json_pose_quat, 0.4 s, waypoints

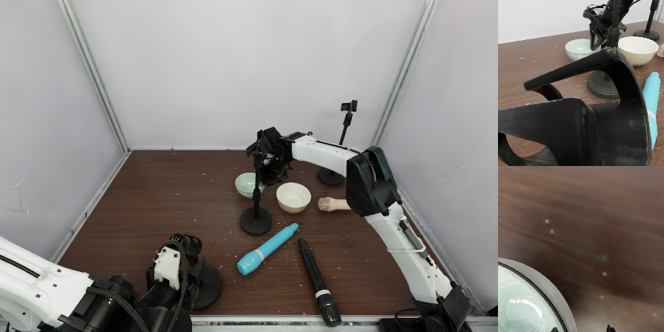R 471 -54 43, 29 27 -92, 25 -95 -20, 30. L 110 131 147, 90 -34 -27, -36 -93 -2, 46. Camera -172 6 645, 78 0 -63, 0 -100 0
{"right": {"position": [0.471, -0.054, 0.043], "rotation": [0.123, -0.973, -0.107, -0.162], "gripper": 0.030}, "left": {"position": [0.110, 0.131, 0.147], "rotation": [0.103, 0.781, -0.153, 0.597], "gripper": 0.046}}

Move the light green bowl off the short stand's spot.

{"right": {"position": [0.478, -0.046, 0.050], "rotation": [0.130, -0.970, -0.104, -0.179], "gripper": 0.029}, "left": {"position": [0.112, 0.132, 0.143], "rotation": [0.113, 0.787, -0.158, 0.586], "gripper": 0.045}}
